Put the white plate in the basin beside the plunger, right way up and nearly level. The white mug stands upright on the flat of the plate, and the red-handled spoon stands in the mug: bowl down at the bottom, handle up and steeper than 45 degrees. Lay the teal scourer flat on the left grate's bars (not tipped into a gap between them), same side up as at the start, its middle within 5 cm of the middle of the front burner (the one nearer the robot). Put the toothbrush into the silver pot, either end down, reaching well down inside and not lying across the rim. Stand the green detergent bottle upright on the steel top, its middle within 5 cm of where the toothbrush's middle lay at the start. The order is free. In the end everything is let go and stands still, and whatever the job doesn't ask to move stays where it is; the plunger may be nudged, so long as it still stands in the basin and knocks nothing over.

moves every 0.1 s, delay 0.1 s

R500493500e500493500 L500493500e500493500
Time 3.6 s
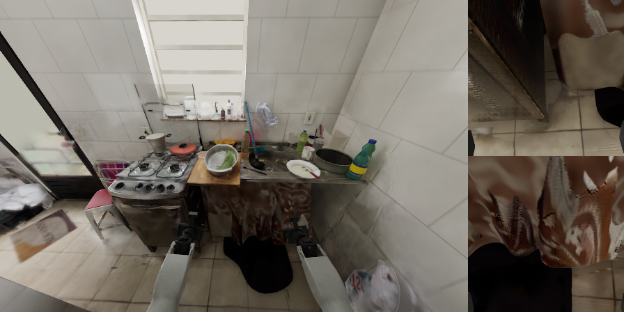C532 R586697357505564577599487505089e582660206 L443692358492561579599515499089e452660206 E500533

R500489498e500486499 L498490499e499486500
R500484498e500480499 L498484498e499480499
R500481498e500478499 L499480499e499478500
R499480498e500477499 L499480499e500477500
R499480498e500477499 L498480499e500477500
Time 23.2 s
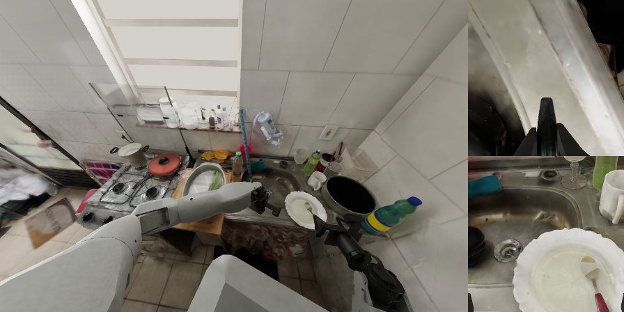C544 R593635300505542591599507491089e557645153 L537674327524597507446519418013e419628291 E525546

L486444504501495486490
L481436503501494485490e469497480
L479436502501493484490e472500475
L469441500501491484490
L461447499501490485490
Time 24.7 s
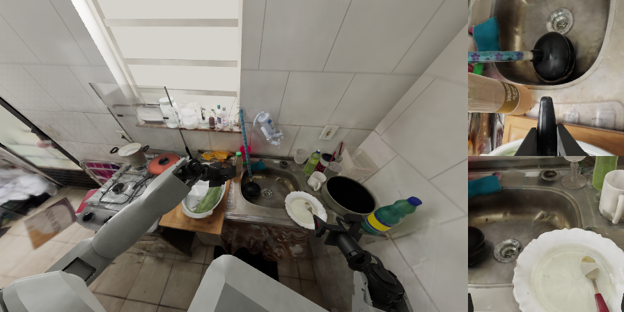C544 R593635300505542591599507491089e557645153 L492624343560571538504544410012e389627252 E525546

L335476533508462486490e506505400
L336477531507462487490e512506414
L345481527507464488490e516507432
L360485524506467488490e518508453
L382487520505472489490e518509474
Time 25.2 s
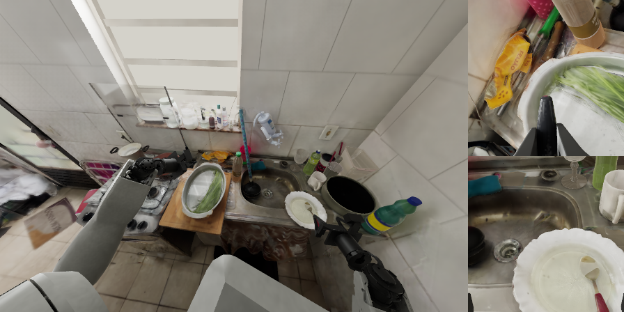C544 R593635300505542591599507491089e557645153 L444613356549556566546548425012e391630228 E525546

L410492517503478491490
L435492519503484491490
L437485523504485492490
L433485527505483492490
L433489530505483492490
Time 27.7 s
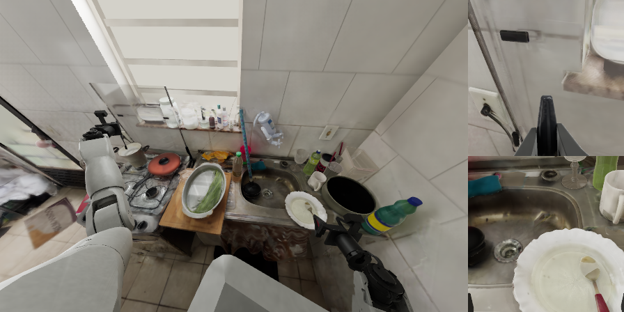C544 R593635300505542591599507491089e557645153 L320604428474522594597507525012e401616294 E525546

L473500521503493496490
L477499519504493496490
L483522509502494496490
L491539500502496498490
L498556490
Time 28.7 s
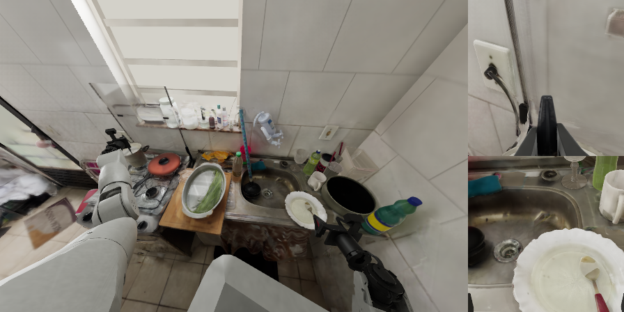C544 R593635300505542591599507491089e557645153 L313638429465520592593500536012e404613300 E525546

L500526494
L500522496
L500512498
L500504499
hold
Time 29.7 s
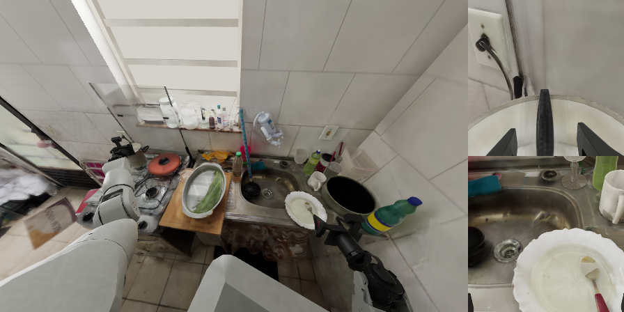C544 R593635300505542591599507491089e557645153 L314646428466519592594500535040e404614299 E525546

L498498499
hold
hold
L504495492
L507491484
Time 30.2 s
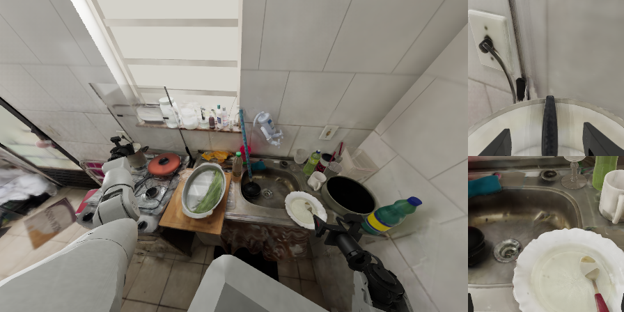C544 R593635300505542591599507491089e557646153 L313645428465519592593499536044e405615298 E525546

L512487473
L517496474
L522497466
L517495474
L528491470499503504500
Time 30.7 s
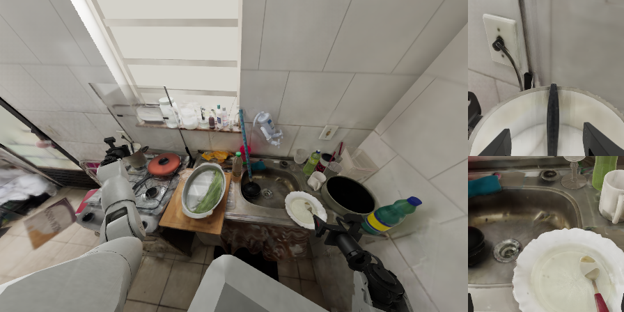C544 R593635300505542591599507491089e557646153 L318637414464518591593499537044e411629283 E525546

L524498477498503504500
L535493469498505506500
L548505462494507507500
L564503459494509512500
L566511459492509512500
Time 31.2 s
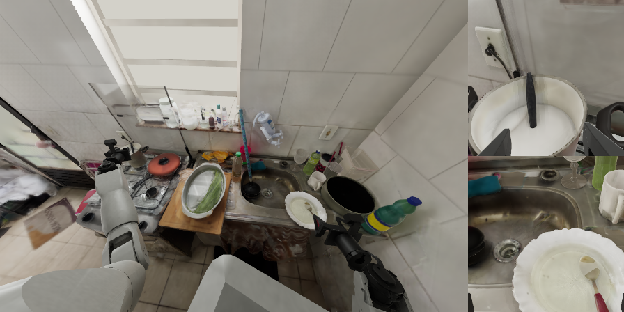C544 R593635300505542591599507491089e557646153 L333631400468518593595511530044e417639266 E525546

L567512460492510512500e512516432
L564509459492510512500e507510432
L564505458492510513500e505506432
L566502458492510513500
L567505459492510513500
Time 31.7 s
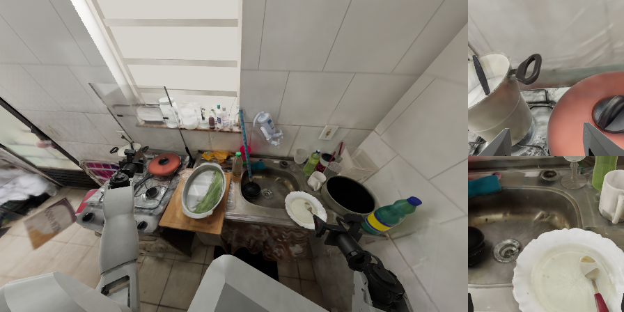C544 R593635300505542591599507491089e557646153 L367633381479525595593536511044e422646234 E525546

L567509462493509512496
L566507466495509511500
L567506471495510511500
L568506475496510510500
L568506480497510510500
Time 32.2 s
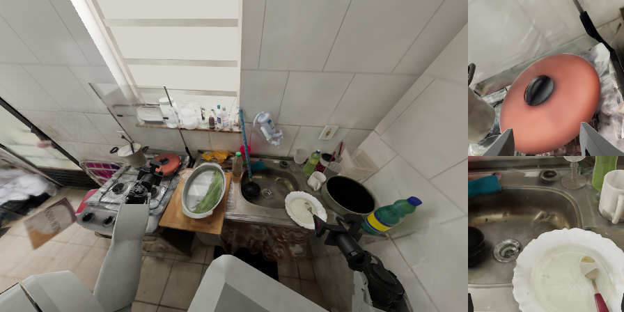C544 R593635300505542591599507491089e557646153 L401637366490530595583555491041e425644211 E525546

L568506483497510510500e496490474
L570508487497511509500e493491482
L569507490498511508500
L567505494499511509500
L568504496500510509500
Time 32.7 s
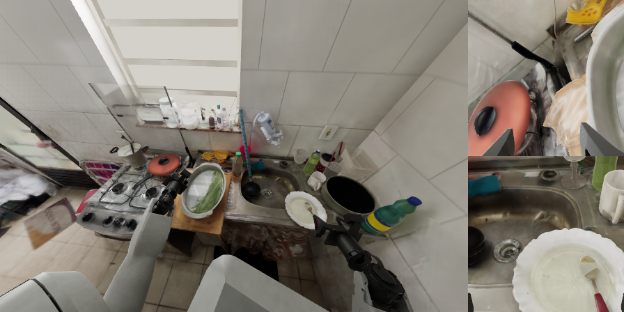C544 R593635300505542591599507491089e557646153 L432641360500533594572566477041e424642202 E525546

L571504496500511508500
L569504496499511508500
L569503497500511508500
L569502498500511508500
L570503498500511508500e495505528
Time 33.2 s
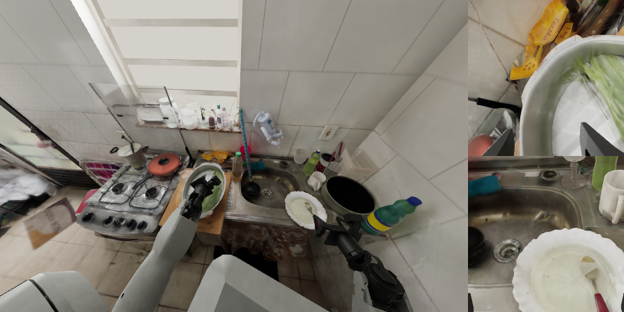C544 R593635300505542591599507491089e557646153 L471645357514535593554576463041e422643208 E525546

L570503498500511508500e498506533
L569504500499511509500
L568505501499510509500
L568508508499509509500e526512539
L566512515499507510500e536512540
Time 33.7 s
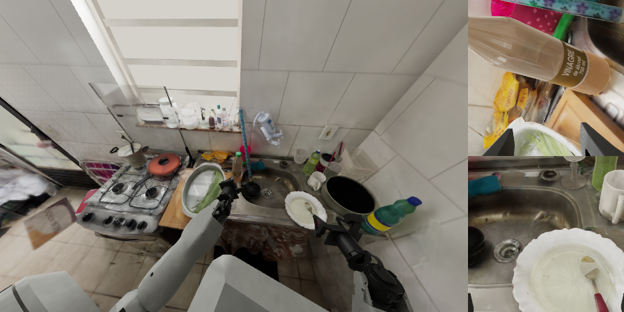C544 R593635300505542591599507491089e557646153 L503649355524540589535582454041e425646222 E525546

L562519525498504511500
L561523532497503512500
L554531542496500514500e560506548
L551536551496498515500e572503547
L550541557495496515500e579498548
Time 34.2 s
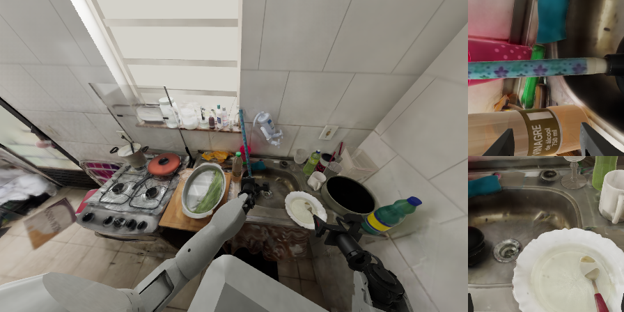C544 R593635300505542591599507491089e557646153 L526661366519548586516585449041e442650241 E525546

L549543559494495515500e580491552
L545545560494494515500e580485554
L543545562494494516500e580477557
L538535551495495513500e570477548
L532527541496496510500e559477540
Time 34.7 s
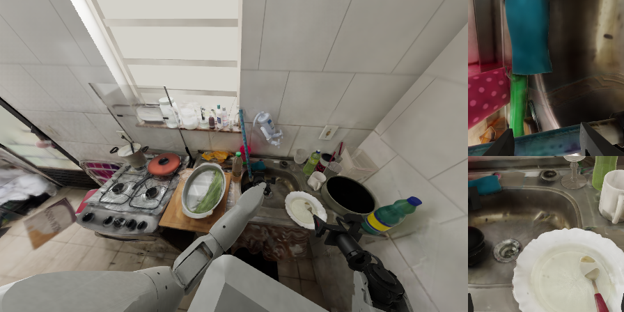C544 R593635300505542591599507491089e557646153 L542681389501556583501583444041e469647259 E525546

L523514525498498506500e539483525
L515502510e519491511
L507497501
L502502497
L501502497
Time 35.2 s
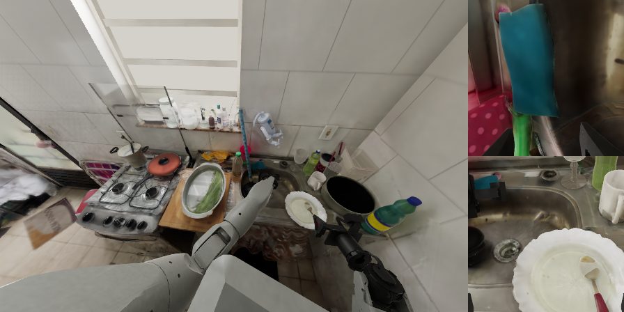C544 R593635300505542591599507491089e557646153 L548683396497557582499582443041e482643267 E525546

L501501498
L501500498
hold
L500505506504500500500
L499511514508501501500
L497521524513502501495
L499526529517502501495
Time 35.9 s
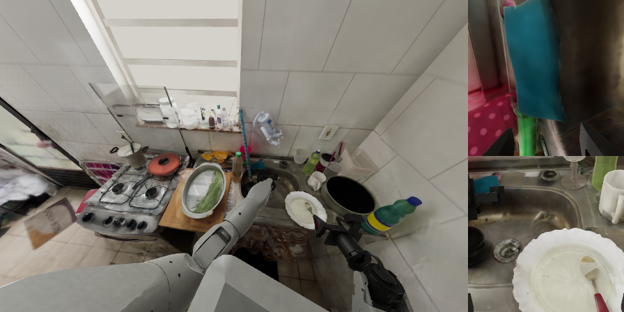C544 R593635300505542591599507491089e557646153 L546686401496548588496588452040e483642268 E525546

L501524525512502500500
L505514521508501499500
L500500500500500500500 B500500500
L500500500500500500500
L500501498
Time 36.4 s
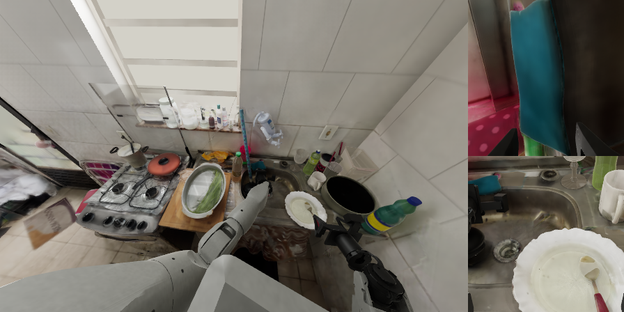C544 R593635300505542591599507491089e557646153 L545693406497537593495593462036e487640270 E525546

L501494500
L501497501
L501497500
L501497500
hold
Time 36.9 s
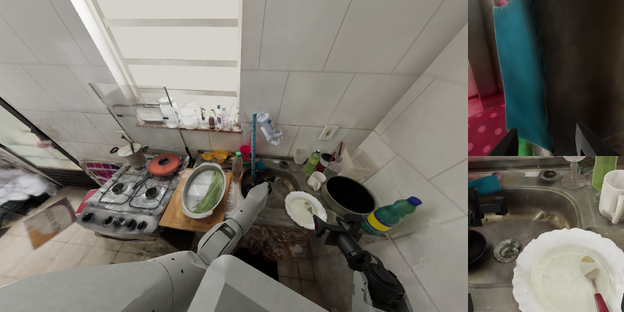C544 R593635300505542591599507491089e557646153 L546692405497538592495592462036e487640270 E525546

hold
hold
hold
L502499501501499500500
L505499501502499499500
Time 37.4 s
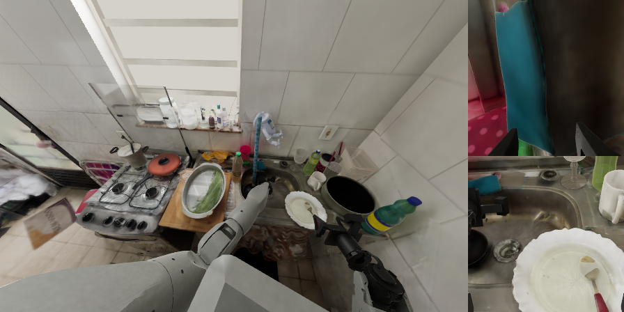C544 R593635300505542591599507491089e557646153 L546692405497537593495593463036e487640270 E525546

L507498501502499499500
L507499499
L506500501501499499500
L504501505
L504502506
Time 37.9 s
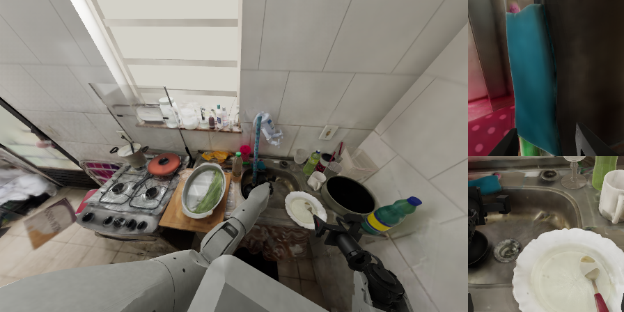C544 R593635300505542591599507491089e557646153 L546692407495534594496594466036e490639271 E525546

L505499507501500499500
L505499507
L505502506e501493512
L505501506500500499500e500493512
L504499507
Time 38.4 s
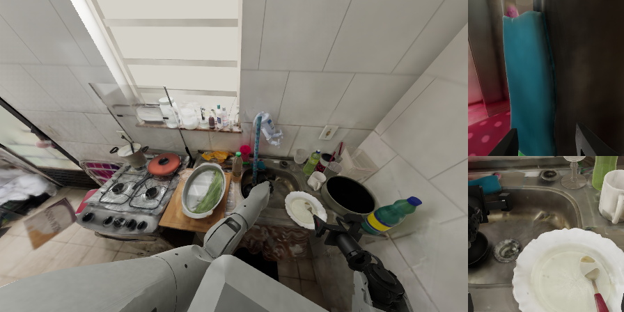C544 R593635300505542591599507491089e557646153 L548693409495534594498594466036e492636275 E525546

L498500509
L499501509
L501502508
L502501507
L502500507
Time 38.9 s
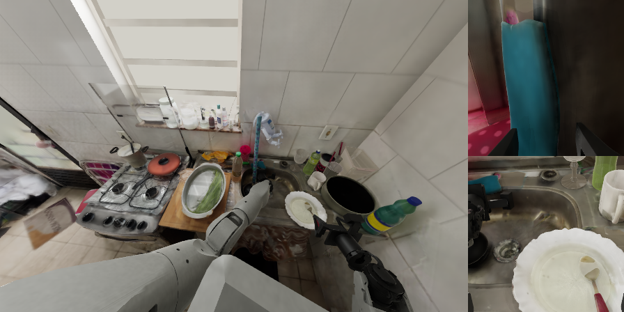C544 R593635300505542591599507491089e557646153 L547694414494533594497594467036e494633280 E525546

L502501507
L502501508
L502500506
L504498502
L504499499
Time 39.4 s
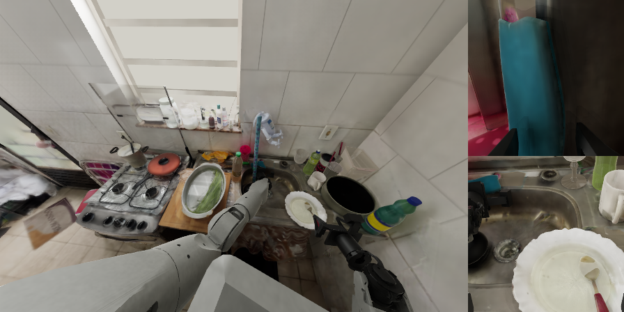C544 R593635300505542591599507491089e557646153 L546694417494532594497594467036e496630283 E525546

L504500499e497499503
L504500499e497498503
hold
L499498501
hold
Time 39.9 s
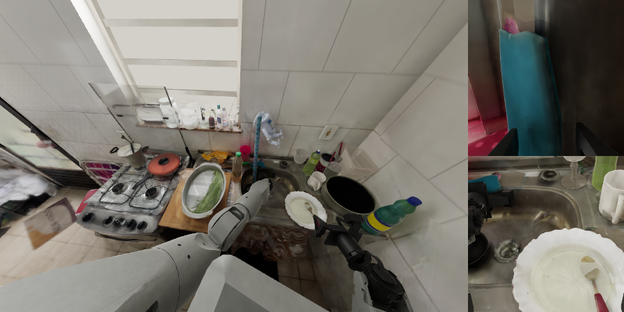C544 R593635300505542591599507491089e557646153 L548695416494533594498594467036e495630284 E525546

hold
hold
hold
hold
L500499500501500499477
